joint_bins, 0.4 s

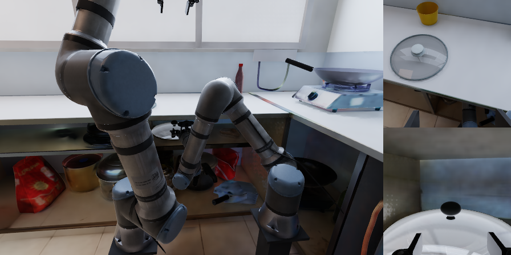R joints -27 -132 -120 69 38 2, 566 89 509, 98 20 -3, 20 -98 0, 78. L joints -131 -76 -41 -128 122 -49, 208 110 1073, 62 17 -77, 26 -97 0, 88. Camera -554 122 935, 93 -9 -35, -10 -100 0

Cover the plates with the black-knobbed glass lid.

132 129 123 131 124 128 226 128 128 128 128 128 128 255
